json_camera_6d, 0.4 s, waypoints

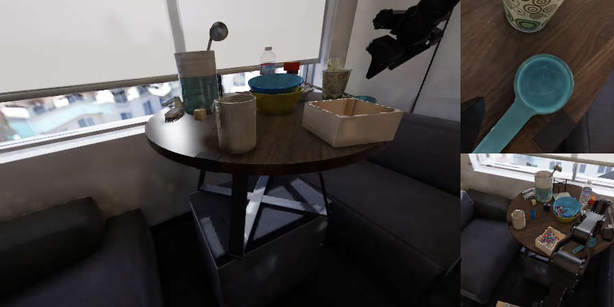R 403 -221 491, -4 51 86, 88 -39 27, 85. Camera 175, -6 -88 -47
{"arm": {"position": [0.403, -0.221, 0.491], "rotation": [-0.471, -0.768, 0.434, 0.882, -0.389, 0.268], "gripper": 0.085}}

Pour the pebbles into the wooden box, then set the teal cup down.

{"done": true}
